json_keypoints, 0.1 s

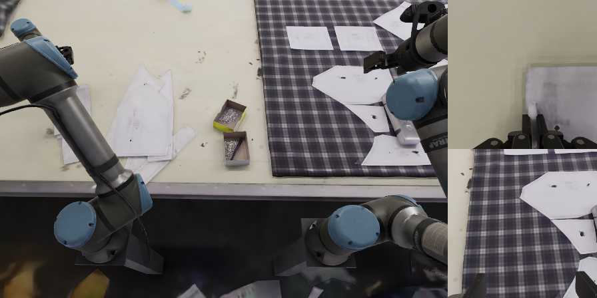R 368 -448 416, 50 -1 -87, -3 -100 -1, 87. L 680 677 15, 4 -12 -99, -95 -32 0, 8. Camera -180 -17 925, 50 0 -86, 1 -100 1
{"right": {"points": [308.7, -447.6, 520.3, 369.8, -394.7, 416.7, 367.1, -502.0, 415.8]}, "left": {"points": [675.3, 690.9, 134.4, 666.9, 672.3, 15.3, 693.7, 681.5, 15.3]}}

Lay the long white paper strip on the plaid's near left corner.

{"left": {"points": [668.5, 698.3, 150.3, 669.1, 674.4, 32.3, 688.0, 680.9, 32.8]}}
